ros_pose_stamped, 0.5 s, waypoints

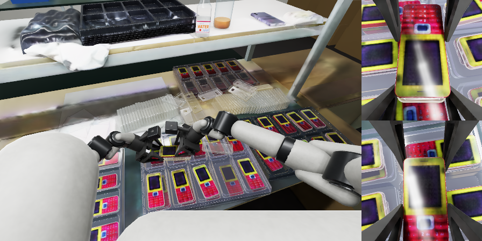R 467 72 81, -2 58 -82, 100 4 0, 51. L 465 138 56, 4 -77 -64, -100 -4 -1, 54. Base. Camera 65 59 652, 70 0 -72, 0 -100 0
right_pose: {position: {x: 0.4670, y: 0.0719, z: 0.0808}, orientation: {x: -0.661, y: -0.686, z: -0.209, w: 0.220}}
right_gripper: {position: 0.0514}
left_pose: {position: {x: 0.4646, y: 0.1378, z: 0.0565}, orientation: {x: 0.654, y: -0.627, z: 0.307, w: 0.290}}
left_gripper: {position: 0.0541}
base: {forward: 0.0000, left: 0.0000, turn_left: 0.000}

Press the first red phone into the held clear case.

right_pose: {position: {x: 0.4664, y: 0.0748, z: 0.0709}, orientation: {x: -0.664, y: -0.685, z: -0.207, w: 0.218}}
right_gripper: {position: 0.0453}
left_pose: {position: {x: 0.4646, y: 0.1376, z: 0.0566}, orientation: {x: 0.654, y: -0.627, z: 0.307, w: 0.290}}
left_gripper: {position: 0.0474}
base: {forward: 0.0001, left: -0.0002, turn_left: 0.000}
